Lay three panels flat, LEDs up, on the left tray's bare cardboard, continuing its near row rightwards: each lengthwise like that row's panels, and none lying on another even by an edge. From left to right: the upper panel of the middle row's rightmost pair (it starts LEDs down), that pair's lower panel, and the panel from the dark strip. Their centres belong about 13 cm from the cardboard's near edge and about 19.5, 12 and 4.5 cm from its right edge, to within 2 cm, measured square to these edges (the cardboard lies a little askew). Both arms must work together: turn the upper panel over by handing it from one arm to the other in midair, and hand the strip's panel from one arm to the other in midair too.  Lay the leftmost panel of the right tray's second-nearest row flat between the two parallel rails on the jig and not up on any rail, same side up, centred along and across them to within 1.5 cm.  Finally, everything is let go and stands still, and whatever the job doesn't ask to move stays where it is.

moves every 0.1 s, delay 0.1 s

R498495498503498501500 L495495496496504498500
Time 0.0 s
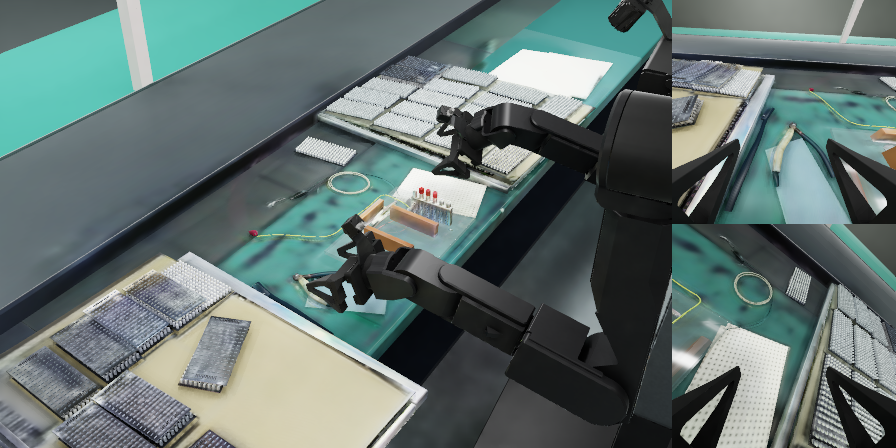C538 R554706580434563540518462591099e661696552 L494705486420536548551498586099e591701414

R496489497505497502500 L490490492492507497500
R494482495509495503500 L480477484489510499500
R491475492511492505500 L476470484489512499500
R491474490512491505500 L474469480488511499500
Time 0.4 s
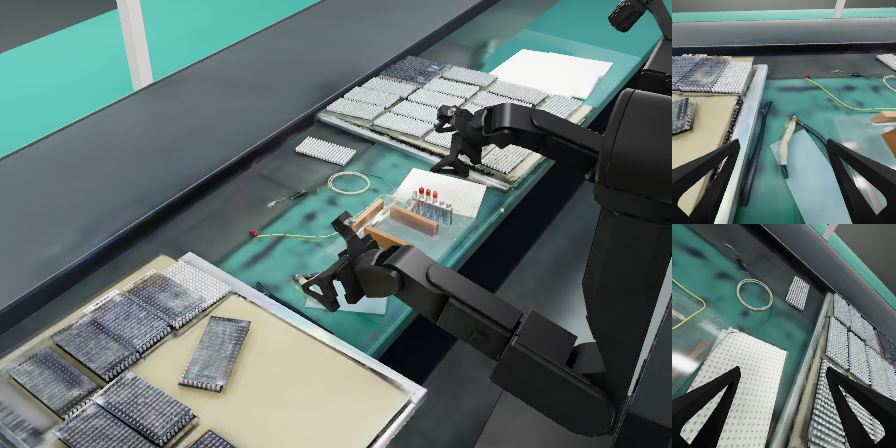C538 R552703579430559540515457589099e661696552 L493704483431550553562504578099e582699408

R490473492513492505500 L475472480487511498500
R488473490513491505500 L476474481487512498500
R488472490513491505500 L475477481487512498500
R489474490513491505500 L474484480486511497500
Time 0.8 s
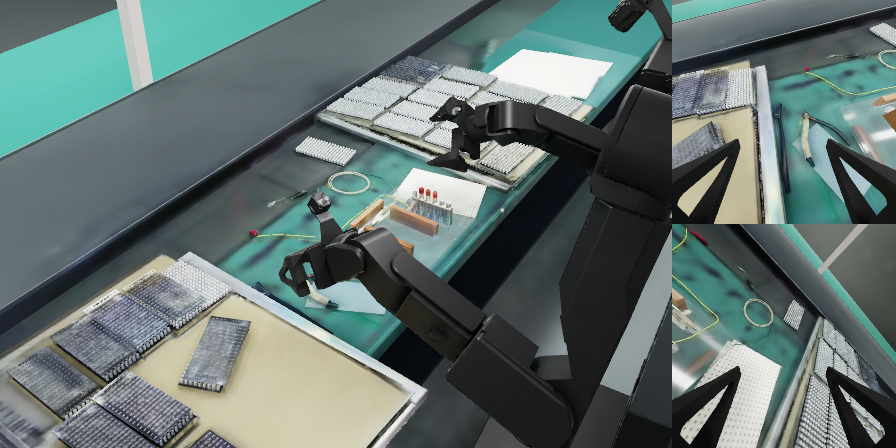C538 R549695576422548540508445583099e661694556 L486695477444563554576513563099e564690398

R488475490513491506500 L475488481486511496500
R487477489512492505500 L477491482486511495494
R487477489512492505500 L476493481486511495494
R486477488513491506500 L476495481486511495500
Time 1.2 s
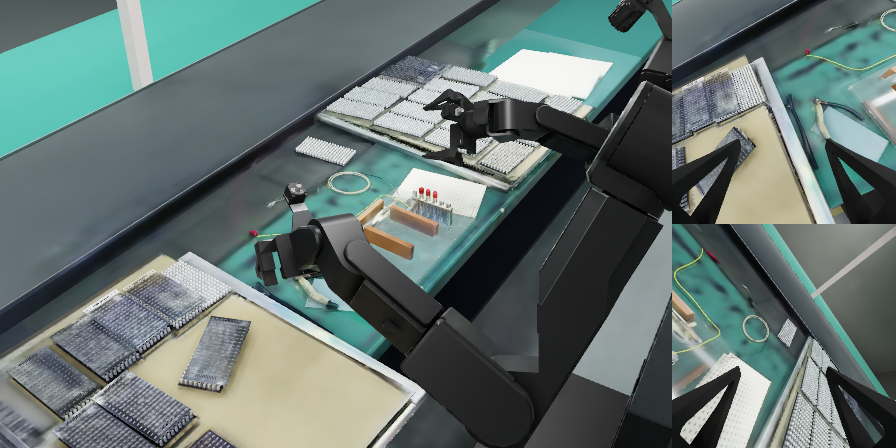C538 R544687572415537538504433574099e660693560 L479690470459576550588518545095e548678391

R488479488513491505500 L476496480486510495500
R488481488512492504500 L477498480486510494500e464456491
R487480487513492505500 L476499480486511494500e465453493
R486480487513491506500 L475501476484511495500
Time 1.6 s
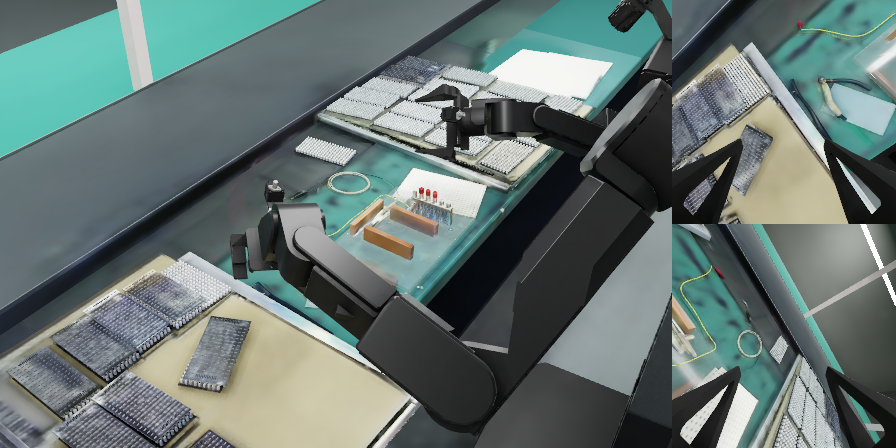C538 R539681568409526533501422563099e657691564 L472689464473587541595518524093e535664389

R486483487512491505500 L476501479486510494500
R486485489512492504500 L478503482487510493500e471461510
R485486488512493504500 L477502481486509494500e471458512
R485488489513493504500 L476500474484509495500
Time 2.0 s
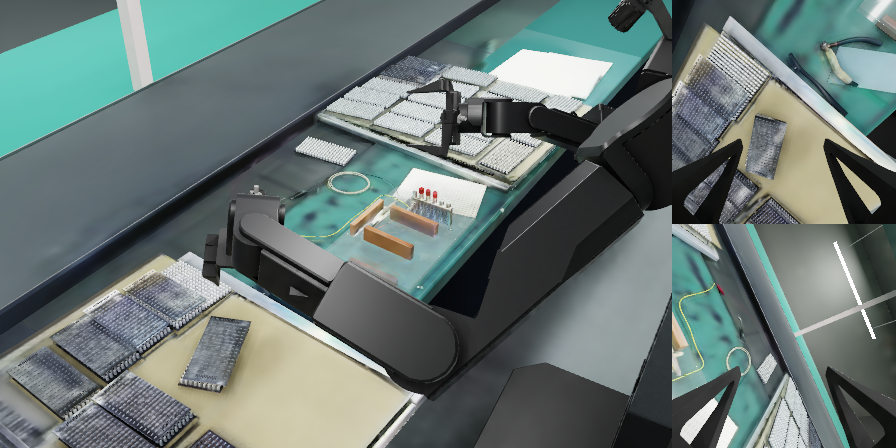C538 R534674562404514525500413550099e653689568 L465689458487596526599514501093e523649392

R484492489512492504500 L477500477486509494500
R485494491512493503500 L479507482487509493500
R487495493511494502500 L482511490489508493500e478472533
R490497496507496501500 L487511494492505495500e483475526
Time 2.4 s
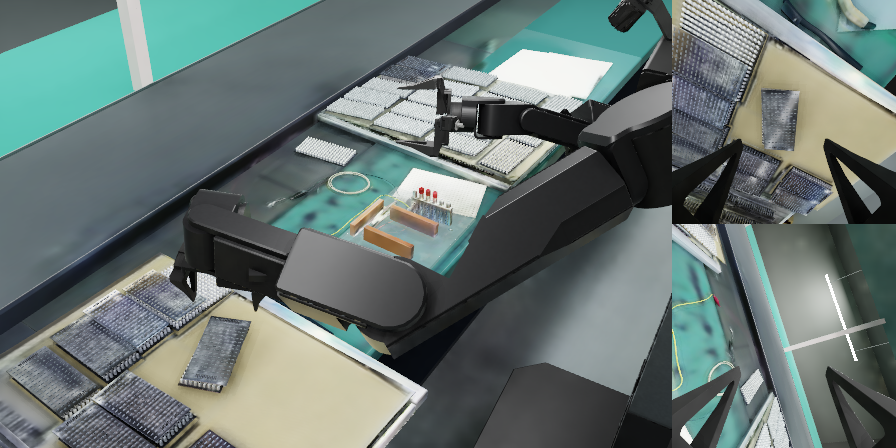C538 R529669557401504515501407536099e648687571 L458690449496600507598505482093e515638399

R493499500505499501500 L492510492495501498500
R495500500505499501500 L496511497499499499500
R496501499504499500500 L500512502
R496500500503499500500 L500511505501501498500e496494508
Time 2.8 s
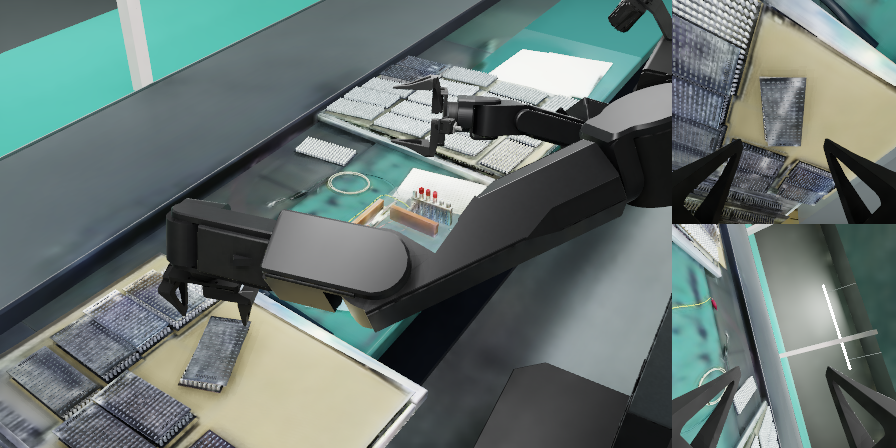C538 R527668555401501512502405531099e646686572 L454694445498600500598502479093e511633405

R496500501503499500500 L500509504e496491507
R496501501504500500500 L497506498497500500500
R497501502504500500500 L496504500
R497501501 L498505502500500499500
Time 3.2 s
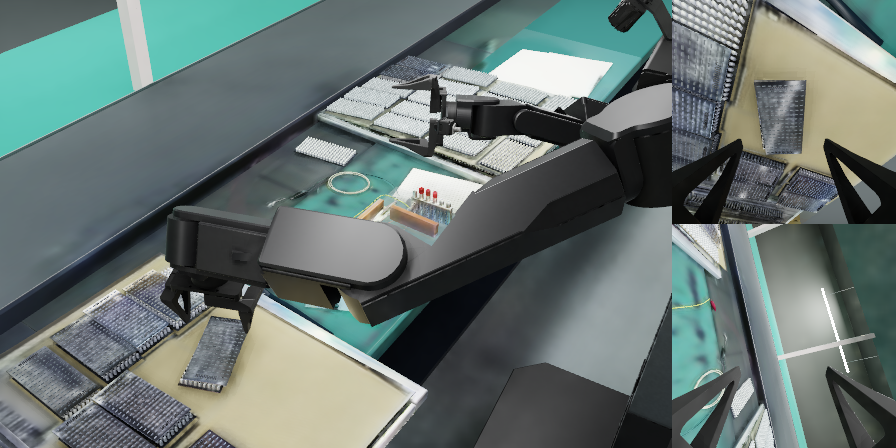C538 R526667555401500510503404529099e645686573 L455698445500600499597500478093e510632407

R497501502 L499503505
R498501502 L499500506
R498501502 L498497505e498493502
R498502502 L498497505e498493502
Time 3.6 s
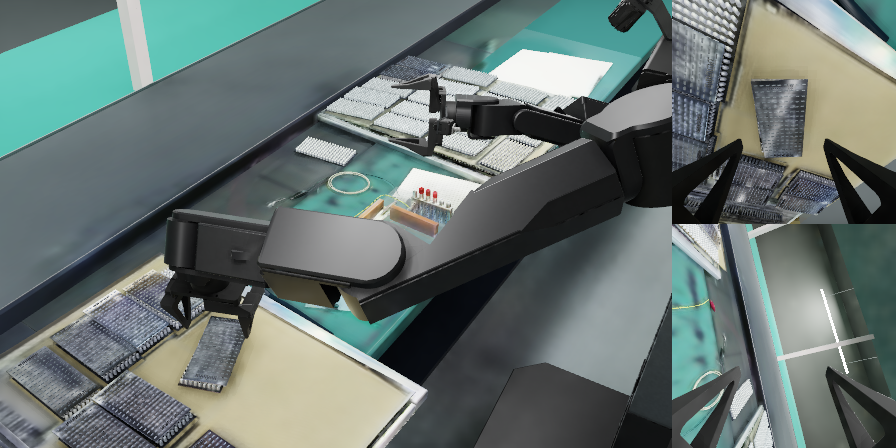C538 R526667554401500510503404529099e645686573 L455700445501600499597499478093e510632408

R498501502 L497496502
R499502502 L498496503
L498497501
L499497502
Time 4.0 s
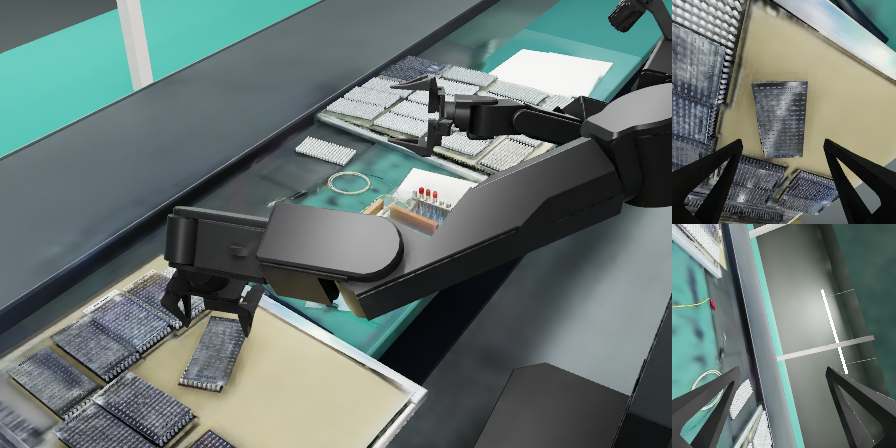C538 R525667555401500510502404528099e645685573 L455700446501600498597499477093e509631409

L499499501
hold
hold
hold
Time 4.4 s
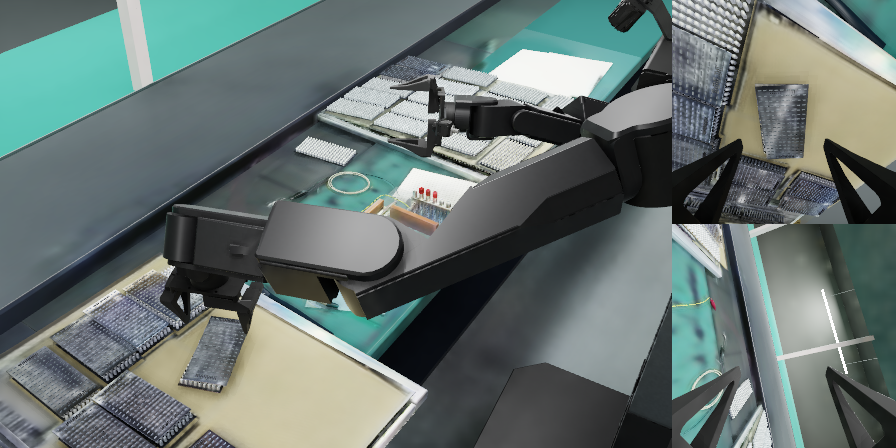C538 R525667555401500510502404527099e645685573 L454699447501600500597499477093e509631409

hold
L500509500499499500500
L501516501499497500500
L503518502
L506520505501499498500
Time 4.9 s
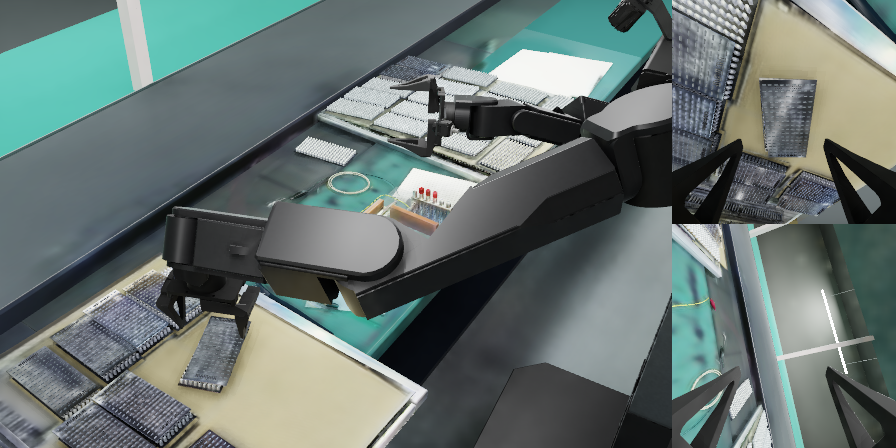C538 R525667555401500510502404527099e645685573 L453701446499600499598501480093e509631409

L505518503
L504515502
L504512502e499498504
L504512502e498497504
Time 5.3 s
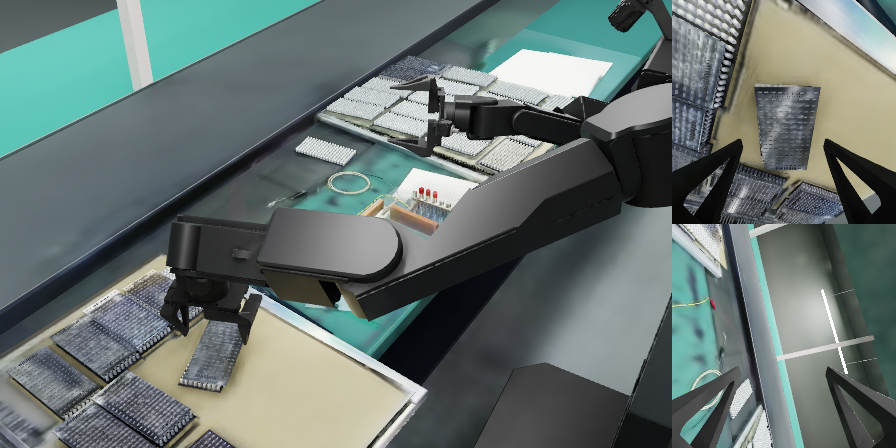C538 R525667555401500510502404527099e645685573 L454706447500600500598500482093e509633410

L502510500498500500500
L499507500
L502507502
L503506502
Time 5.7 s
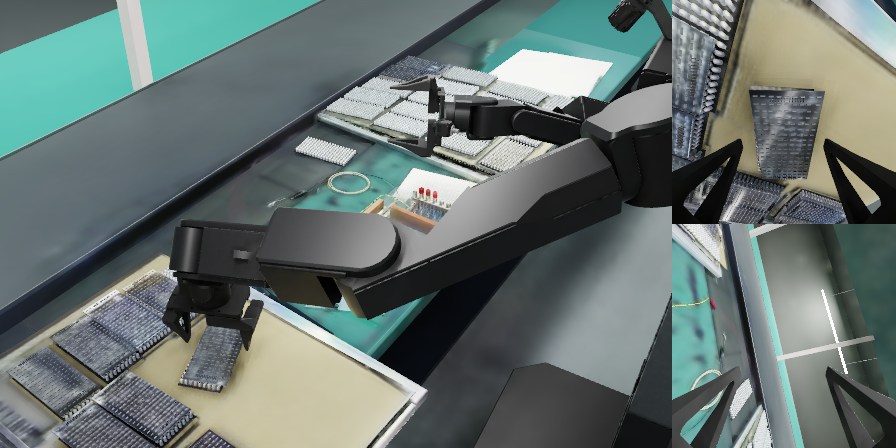C538 R525667555401500510502404527099e645685573 L454709446499600500598500482093e509632411

L503505503
L503505503
L503505502
L503504502
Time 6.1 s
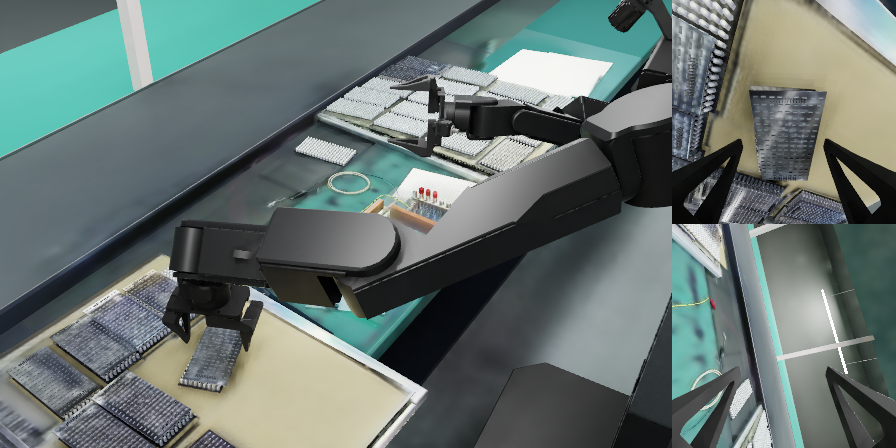C538 R525667555401500510502404527099e645685573 L454709446499600500598500483093e509632411

L503504502
L503504500
L502503500
hold
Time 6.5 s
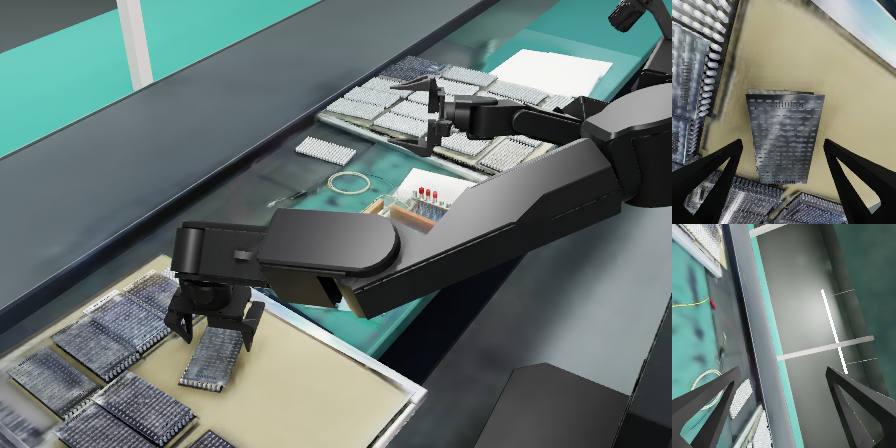C538 R525667555401500510502404527099e645685573 L454710447500600499598500482093e509633412

hold
hold
R498500497505500500500 L500499501500501500463
R496500494511500499500 L500498501500500500463
